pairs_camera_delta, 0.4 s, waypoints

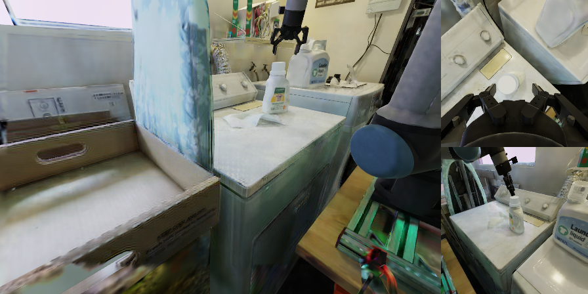R 286 -416 783, 2 69 73, 100 1 -4, 85. Camera 254, -1 -89 -45

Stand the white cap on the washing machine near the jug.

position x=-21 y=+24 z=+21 rotation rx=+0.1 ry=+0.3 rz=-0.1
